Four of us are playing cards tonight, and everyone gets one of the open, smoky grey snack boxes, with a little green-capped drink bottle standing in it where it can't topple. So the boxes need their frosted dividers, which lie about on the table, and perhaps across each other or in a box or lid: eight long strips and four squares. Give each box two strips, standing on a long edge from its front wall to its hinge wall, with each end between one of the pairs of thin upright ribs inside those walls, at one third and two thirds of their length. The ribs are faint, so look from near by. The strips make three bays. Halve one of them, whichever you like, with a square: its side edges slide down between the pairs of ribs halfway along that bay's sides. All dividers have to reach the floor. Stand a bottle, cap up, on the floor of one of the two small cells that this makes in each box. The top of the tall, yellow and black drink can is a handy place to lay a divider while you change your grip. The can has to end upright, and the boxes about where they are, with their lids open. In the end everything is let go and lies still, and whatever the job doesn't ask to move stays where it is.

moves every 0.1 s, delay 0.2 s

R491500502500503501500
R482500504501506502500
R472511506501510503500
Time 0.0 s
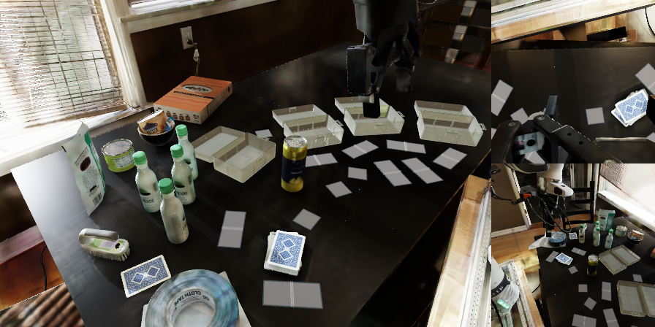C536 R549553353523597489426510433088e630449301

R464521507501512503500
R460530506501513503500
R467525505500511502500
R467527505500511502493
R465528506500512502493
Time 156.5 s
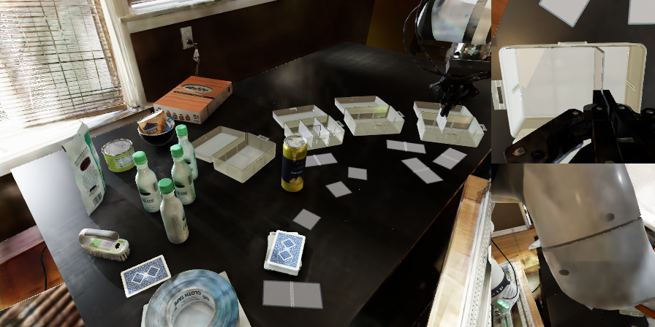C536 R646617463499600496405500531005e600478385

R501501502
hold
hold
hold
hold
hold
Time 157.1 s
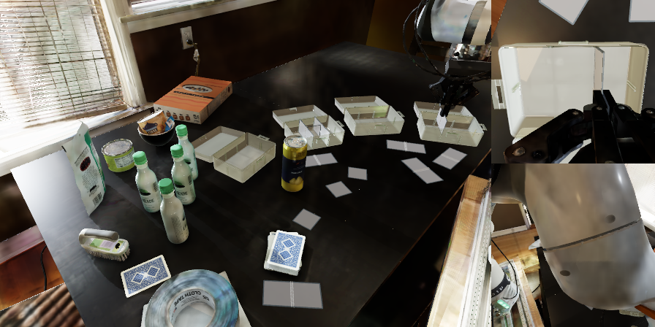C536 R646617463499600497405500531005e600479385

R500502500
R500505500
R500509500
R500511499
R500509499
R501509500
R500508500
R500508501
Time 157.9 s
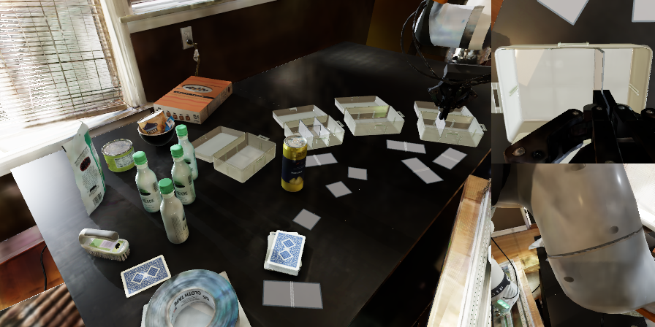C536 R646620463499600497405500531005e600480387

R500508500
R500506500
R500503500
hold
hold
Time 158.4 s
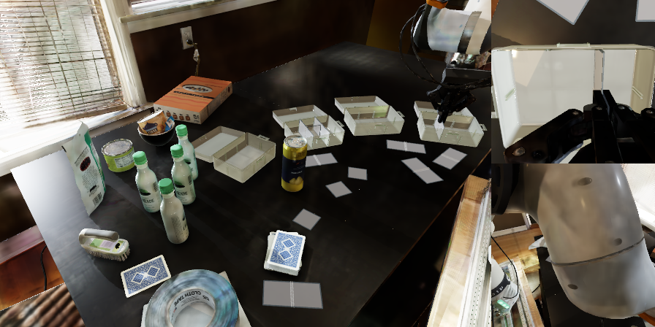C536 R646623463499600497405500531005e600482388

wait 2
R500502500
R500503500
R500503500
R500503500
R500503499
R499503499
R500503499
R500503499
R500503499
R500503499
R500502499
R500502499
R500502499
R500502499
R500502499
R500502499500500500523
R500502499500500500523
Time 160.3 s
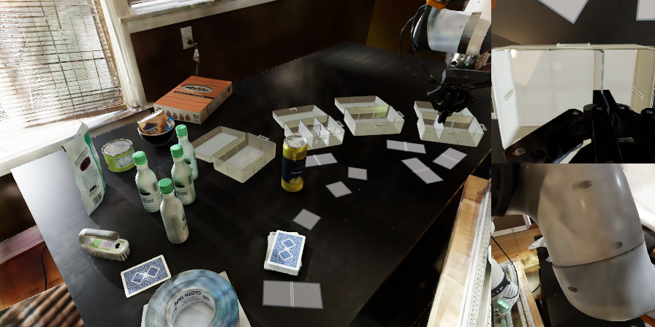C536 R646623463499600497405500531005e601482388

R500502499500500500522
R501498501500500500513
R500494503
R500491504
R500492502
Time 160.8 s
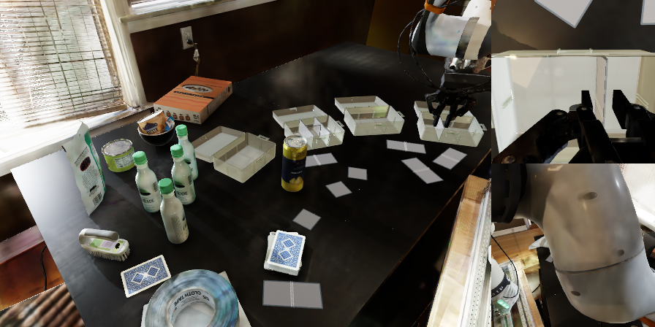C536 R646626462499600496405501530028e600483389

R500493500
R499494498
R499495497
R499497496
R499498495
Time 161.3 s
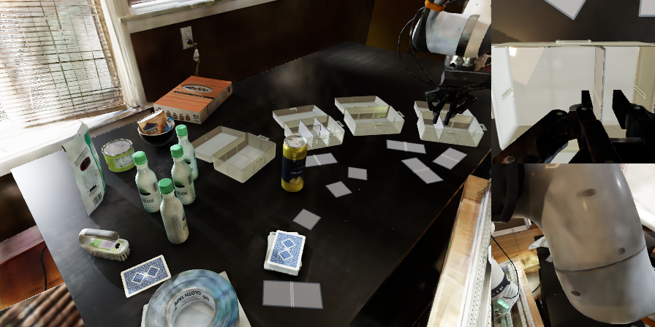C536 R646625464499600498405500530028e601483389

R498496494
R498494494
R498485495
R498477495
R496473488499504500505
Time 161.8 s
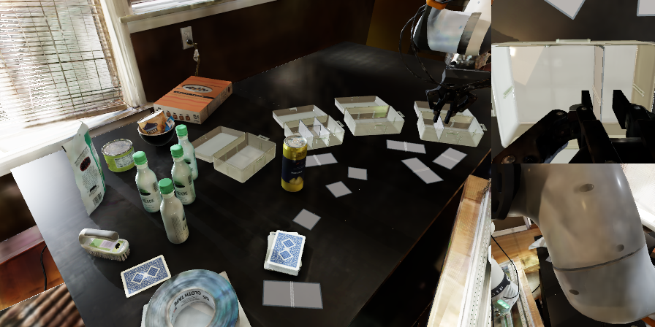C536 R646623464499600498405499531028e601482388

R494471479499508499505
R490482465499514499511
R486493454498518498507
R487500458499516498506
R488505458500517497508
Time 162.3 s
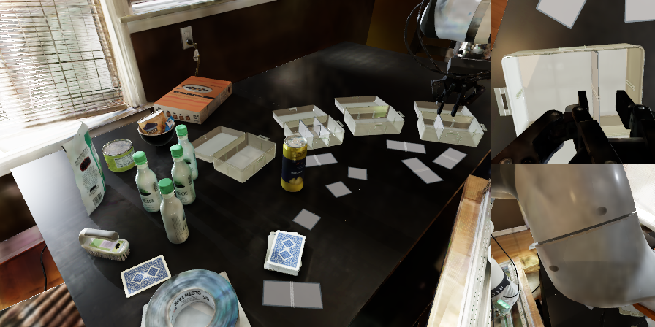C536 R646615460497600498408498538037e600476384

R489508458502519497508
R492506465502517496508
R492506464502517496510
R493504467502517496508
R493503469503517497506
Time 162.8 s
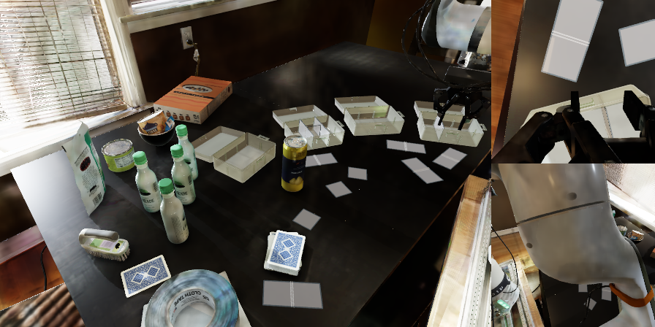C536 R642618445497600497417499556049e598471378

R495501476502513497500
R497502481502512497507
R498503486502510496507
R498504488503510496506
R498505490502509496500
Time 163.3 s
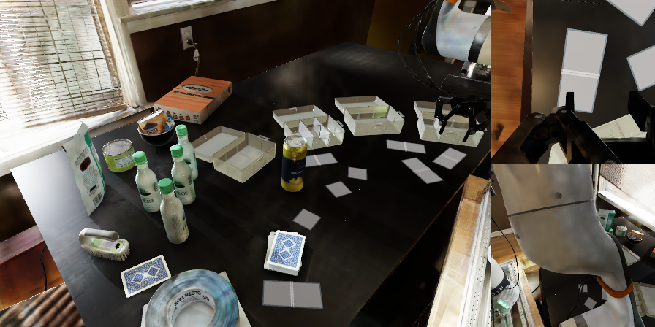C536 R639620435497600497427499568061e596468376

R498505492502508497500
R498504493502507497500
R498504494503507497500
R498505494502507496500
R499503496502506497500
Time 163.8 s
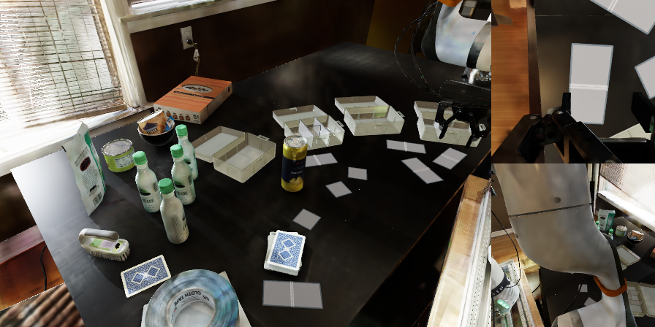C536 R638622431497600498432500574064e595468375

R500502498502504497500
R501500501502503497500
R501500502502503497500
R501500502502502497500
R501500502502502497500
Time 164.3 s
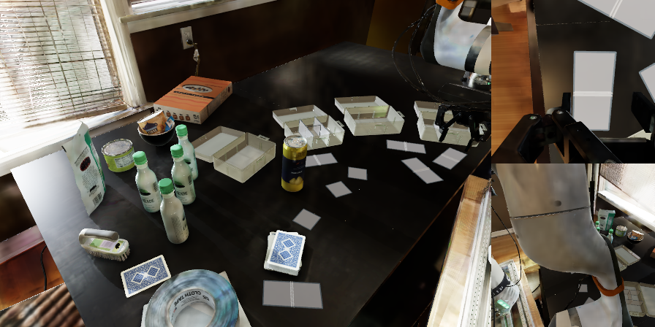C536 R638624429497600498435500576064e595468375

R500500501502502497500
hold
hold
hold
hold
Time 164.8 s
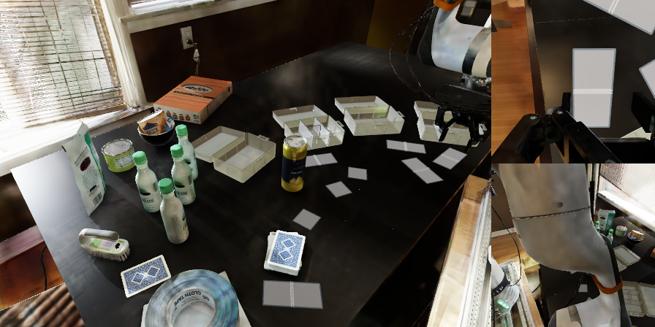C536 R638624429500600500437500577064e595468375

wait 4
R504509502
R507517503
R509522504
R511523504499498500500
R511524506499497500500
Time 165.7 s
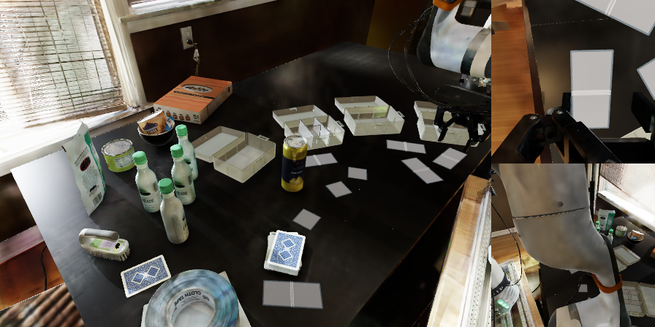C536 R637624429500600501438499578064e595468375

R510523507499497500500
R508522508
R507521508
R507520508
R507519508
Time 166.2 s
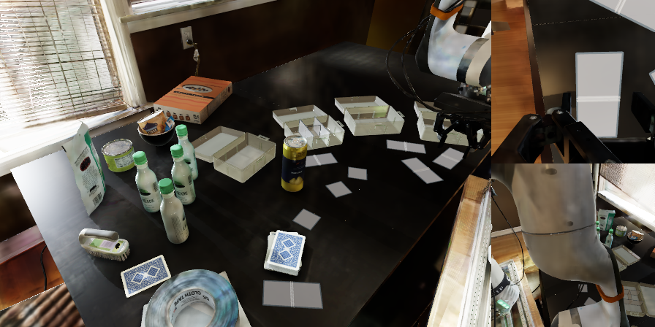C536 R639629428500600500438500578064e596472379

R507518507
R507517507
R507514507
R507512507
R506510507
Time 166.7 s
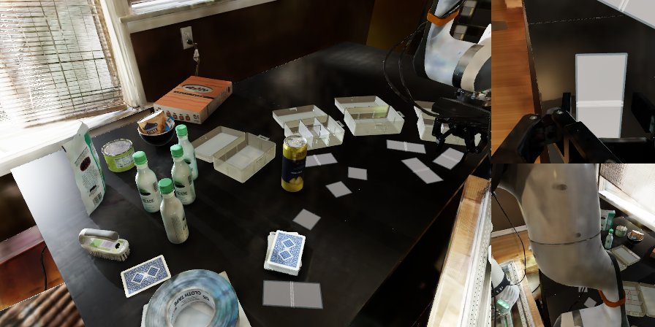C536 R639633429500600500438500578064e596474381

R506510507
R506510506
R506509505
R505507503
R502504502
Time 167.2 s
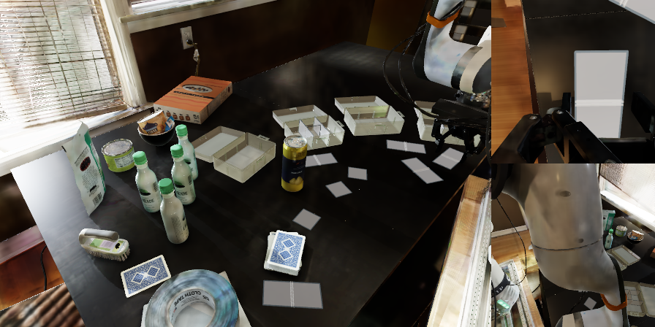C536 R639634430500600500437500578064e596475382

hold
R498499501
R497498500
R498498499
R498498499
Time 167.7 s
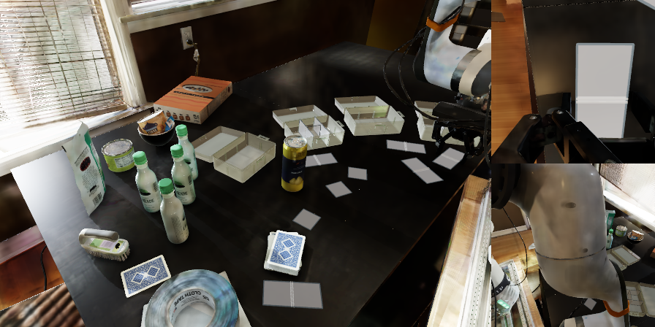C536 R641636431500600500436500577064e597477384

R499498499
R499498499
R499498499
R499498499
R499498499
R499498499500500500460
R499498499500500500460
R499498498500500500460
R500500496500500500460
R500500496499500500460
